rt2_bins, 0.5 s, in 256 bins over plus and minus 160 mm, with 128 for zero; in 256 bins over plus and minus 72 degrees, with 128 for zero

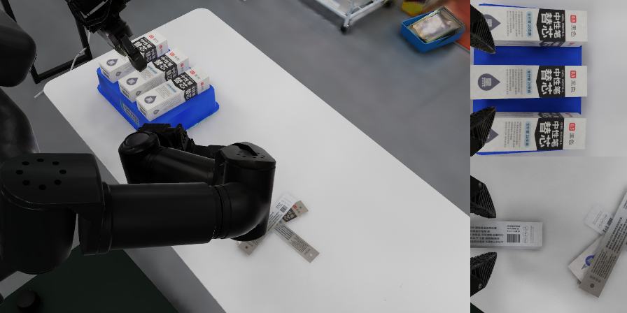R 326 -93 26, 11 -17 -98, -82 -57 0, 45. L 444 261 162, 25 -1 -97, -4 -100 0, 69. Camera -43 -610 1064, 42 43 -80, 72 -69 1

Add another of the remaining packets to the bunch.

0 149 70 161 128 128 181 130 128 128 128 128 128 128 67
